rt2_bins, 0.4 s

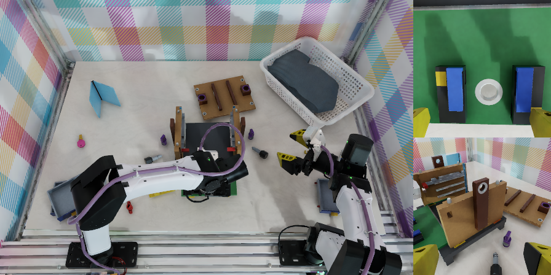R 259 -227 190, 59 78 -21, 80 -60 1, 69. L 185 2 76, 29 3 -96, 0 -100 -4, 82. Camera -159 -6 967, 50 1 -87, -1 -100 -1

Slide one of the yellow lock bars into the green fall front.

0 128 128 128 128 128 128 66 128 128 129 127 128 129 27
